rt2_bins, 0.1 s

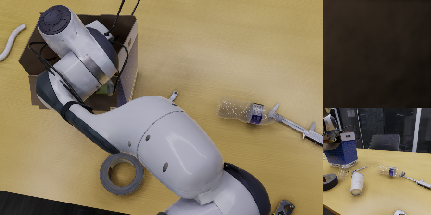R 581 491 117, 11 -3 -99, -16 99 -5, 77. Camera 219 216 989, 33 7 -94, 21 -98 0

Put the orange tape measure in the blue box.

0 128 128 126 127 129 129 151
